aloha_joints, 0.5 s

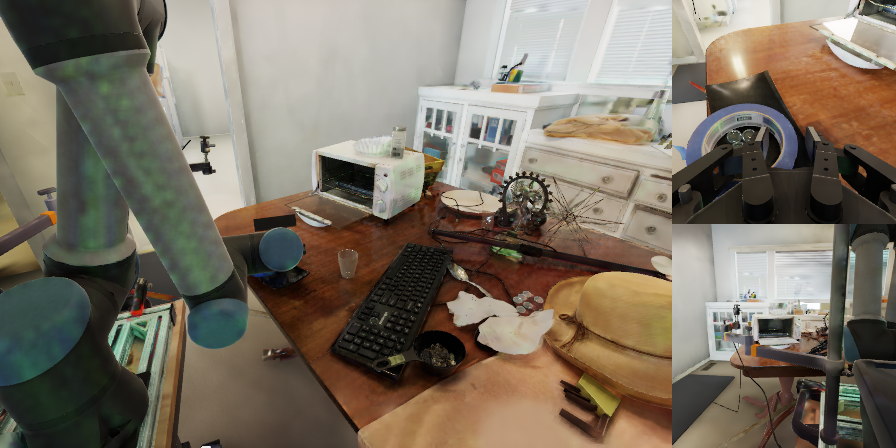R joints -185 -70 150 -168 -34 -91, 341 312 49, 6 83 -55, 100 -7 0, 38. Camera 259 -392 489, 30 84 -46, 94 -34 -1
[-3.226, -1.223, 2.611, -2.939, -0.585, -1.590, 0.45]

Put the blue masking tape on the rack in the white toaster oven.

[-3.213, -1.183, 2.604, -2.993, -0.584, -1.568, 0.45]
